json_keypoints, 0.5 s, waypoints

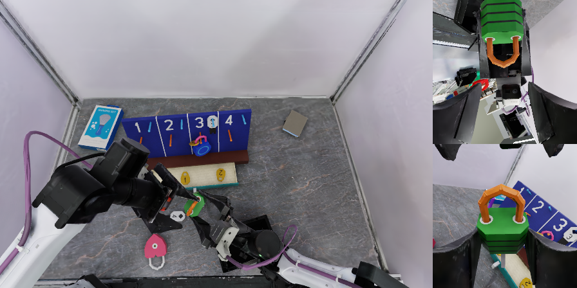R 219 19 226, 48 85 22, 74 -52 42, 58. L 184 41 313, 6 -60 -80, 71 -53 45, 66. Camera 56 -23 877, 47 -2 -88, -2 -100 1
{"right": {"points": [161.2, -82.8, 200.1, 189.9, 39.7, 209.8, 247.4, -1.2, 242.7]}, "left": {"points": [177.0, 112.7, 408.5, 214.8, 18.0, 332.1, 153.7, 63.9, 293.1]}}

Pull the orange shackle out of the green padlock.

{"right": {"points": [158.6, -87.4, 201.4, 202.9, 23.6, 222.6, 229.2, 4.1, 238.4]}, "left": {"points": [184.4, 104.7, 399.5, 216.1, 7.3, 323.8, 154.0, 53.6, 286.8]}}
